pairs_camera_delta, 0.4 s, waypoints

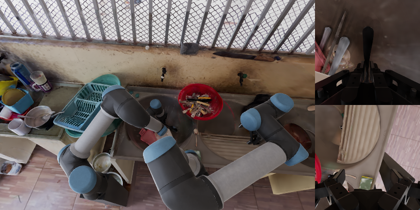R 456 154 849, -6 58 81, 15 81 -56, 85. L 56 151 1402, 25 56 79, 56 -75 36, 10. Camera 1072, 2 -56 -83

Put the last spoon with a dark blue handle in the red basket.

R: position x=+0 y=+0 z=+0 | L: position x=+21 y=-65 z=-141 rotation rx=+3.5 ry=-1.8 rz=+4.8 grip=-10
